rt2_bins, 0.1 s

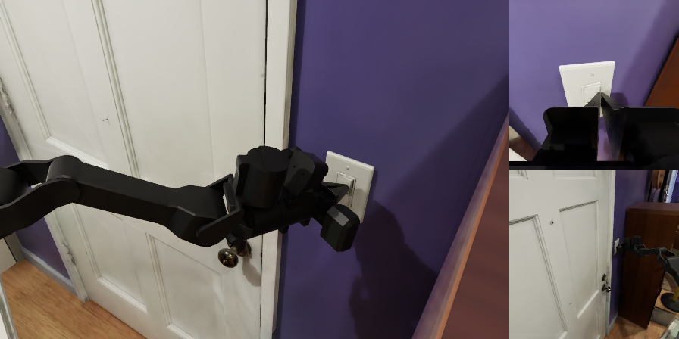R 655 -299 122, 97 -16 -17, -16 -99 0, 0. Camera 200 -592 578, 52 58 -62, 75 -67 0

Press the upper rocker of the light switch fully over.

0 129 127 128 128 128 128 255
